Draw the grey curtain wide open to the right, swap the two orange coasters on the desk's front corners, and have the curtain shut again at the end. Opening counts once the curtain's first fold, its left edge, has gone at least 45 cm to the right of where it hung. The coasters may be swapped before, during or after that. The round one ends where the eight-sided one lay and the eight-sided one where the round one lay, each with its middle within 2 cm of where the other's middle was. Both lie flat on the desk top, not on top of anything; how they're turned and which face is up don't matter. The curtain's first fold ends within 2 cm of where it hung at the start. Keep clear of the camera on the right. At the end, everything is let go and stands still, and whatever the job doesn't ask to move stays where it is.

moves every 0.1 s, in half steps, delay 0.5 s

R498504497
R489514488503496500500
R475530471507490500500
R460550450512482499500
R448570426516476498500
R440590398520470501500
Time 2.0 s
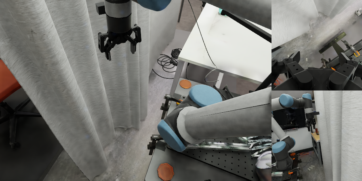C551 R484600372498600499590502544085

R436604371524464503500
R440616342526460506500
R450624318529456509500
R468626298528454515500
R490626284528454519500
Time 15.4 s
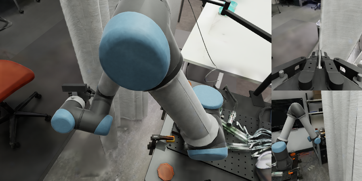C551 R437659385500547588600500500005

R515500543
R515500543
R515500543
R517500545
R518500546
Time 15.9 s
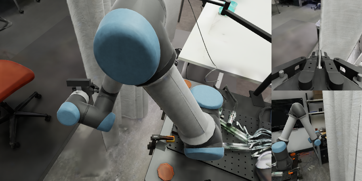C551 R440659392500547588600500500005

R518500546
R518500546
R518500546
R517500545
R517500545
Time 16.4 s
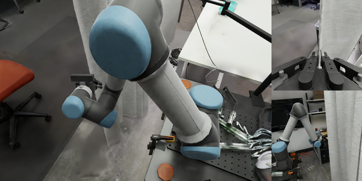C551 R443659398500547588600500500005

R517500545
R517500545
R517500545
R516500547
R516500547
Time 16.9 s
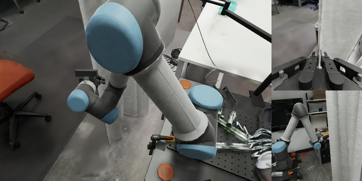C551 R445659405500547588600500500005

R516500547
R517500545
R517500545
R517500545
R517500545
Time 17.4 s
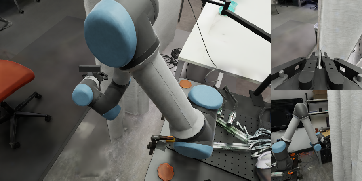C551 R448659412500547588600500500005

R517500545
R518500546
R518500546
R518500546
R517500545
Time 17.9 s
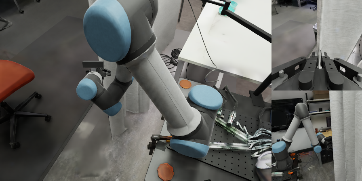C551 R450659418500547588600500500005

R514500541
R515500538
R513500535
R510500532
R509500530
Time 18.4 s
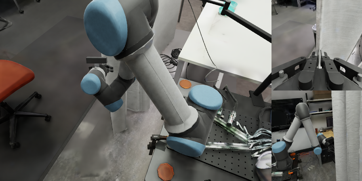C551 R453659425500547588600500500005

R507500527
R507500524
R506500523
R505500521
R504500519
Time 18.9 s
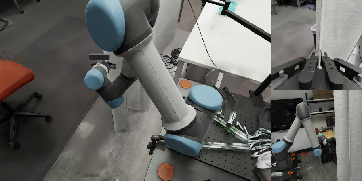C551 R456659431500547588600500500005

R503500518
R503500515
R502500513
R502500513
R501500512
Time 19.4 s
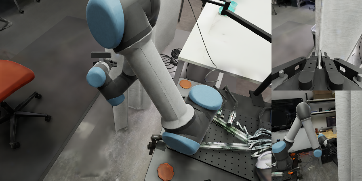C551 R457659434500547588600500500005

R501500512
R501500512
R500500510
R500500510
R500500510
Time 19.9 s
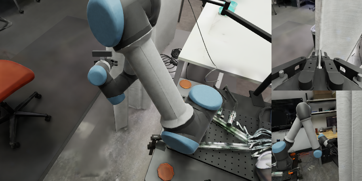C551 R458659436500547588600500500005

R500500510
R500500510
R500500510
R500500510
R500500507
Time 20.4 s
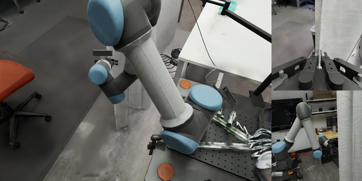C551 R458659437500547588600500499005

R499500506
R499500506
R498500504
hold
hold
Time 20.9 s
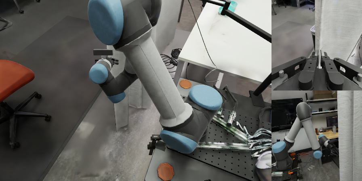C551 R459659439500547588600500499005

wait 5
R499500496
R499500491
R495500482
R492500474
R487500465
R486500459
R482500454
R483500451
R482500449
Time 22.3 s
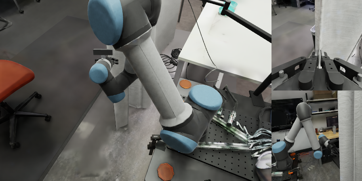C551 R458659439500547588600500500005

R482502449
R483502448
R485500454
R485500454
R485502454
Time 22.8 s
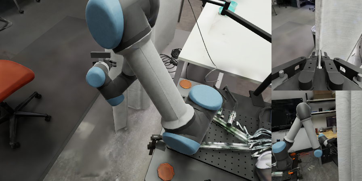C551 R456659433500546589600501499005

R484502453
R483502451
R483502448
R483502448
R483502448
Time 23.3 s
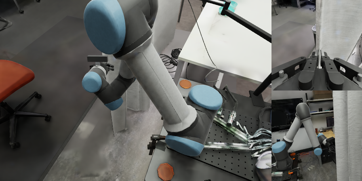C551 R453659427500546589600501499005

R485502454
R485502454
R483502455
R482502454
R483502451
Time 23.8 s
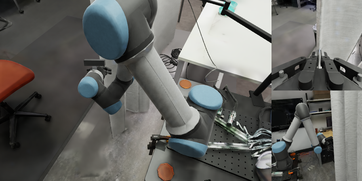C551 R451659420500546589600501499005

R482502449
R482502449
R482502449
R483502455
R483502455
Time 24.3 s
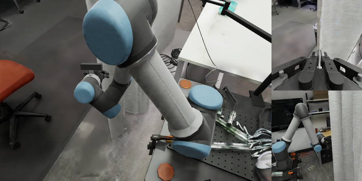C551 R448659414500546589600501499005

R484502453
R483502451
R483502451
R482502449
R482502449
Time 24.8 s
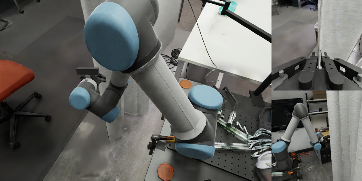C551 R446659407500546589600501499005

R482502449
R485502454
R485502454
R485502454
R484502453
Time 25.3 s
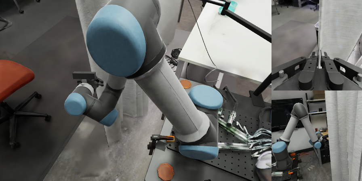C551 R443659400500546589600501499005

R483502451
R482502449
R482502449
R482502449
R485502454
